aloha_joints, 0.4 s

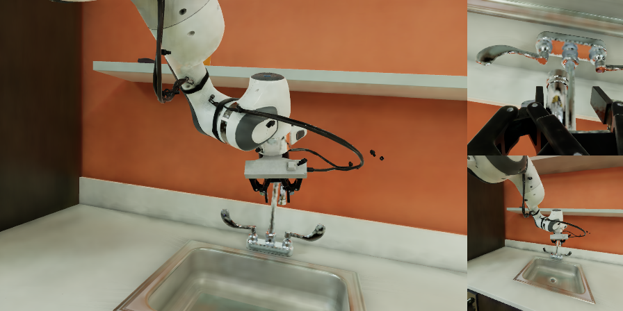R joints -25 32 5 -100 10 160 -41, 733 -267 175, 47 -7 -88, -11 98 -14, 50. Camera -79 -378 402, 95 28 -15, 30 -95 7
[-0.440, 0.566, 0.091, -1.747, 0.179, 2.795, -0.714, 0.60]

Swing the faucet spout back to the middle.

[-0.348, 0.481, 0.026, -1.887, 0.183, 2.854, -0.507, 0.59]
